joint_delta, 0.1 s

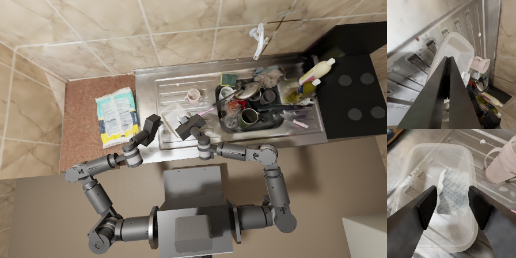R joints 11 99 152 71 73 -43 -116, 520 17 106, 53 31 -79, 53 -85 3, 42. L joints -15 66 2 -100 -77 65 -139, 512 155 132, 52 -33 -79, 67 -41 62, 0. Camera 263 -20 1090, 20 -2 -98, -9 -100 0

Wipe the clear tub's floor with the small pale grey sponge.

R432557579347565481297489 L507501505505507493500500
